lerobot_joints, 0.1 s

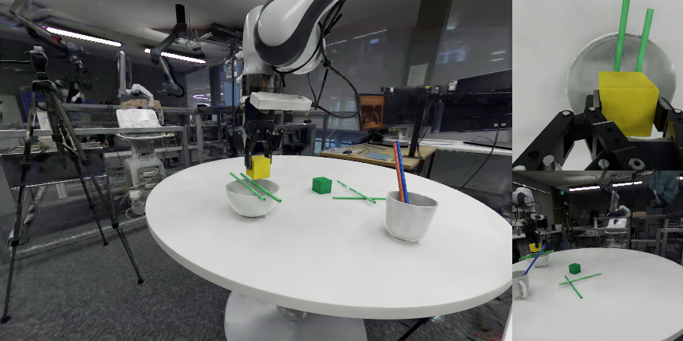R joints 22 26 4 -102 -3 131 33, 601 279 147, 3 -1 -100, 10 100 -1, 50. Camera 169 570 271, 81 -53 -26, -55 -84 1
{"j1.pos": 21.7, "j2.pos": 26.3, "j3.pos": 3.9, "j4.pos": -102.3, "j5.pos": -2.9, "j6.pos": 130.9, "j7.pos": 33.0, "grip.pos": 57}

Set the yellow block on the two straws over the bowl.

{"j1.pos": 21.7, "j2.pos": 32.2, "j3.pos": 3.9, "j4.pos": -95.2, "j5.pos": -1.7, "j6.pos": 128.2, "j7.pos": 35.2, "grip.pos": 12}
